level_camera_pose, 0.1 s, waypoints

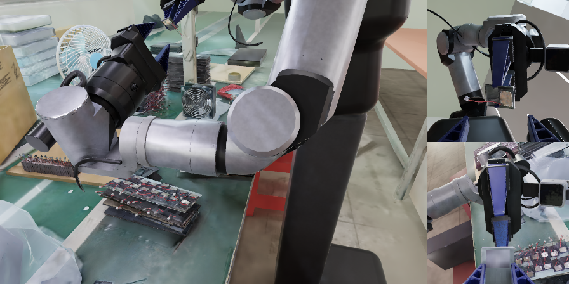R -91 81 675, -24 38 -89, -83 39 39, 22. L -110 103 623, 24 -31 92, -43 -88 -19, 49. Camera 461, 0 49 87, 100 0 0
R477520419476538411417539539022 L472526406524469592457412481049

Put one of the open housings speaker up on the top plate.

R477520419476538411417539539011 L474525407524462589451416478047
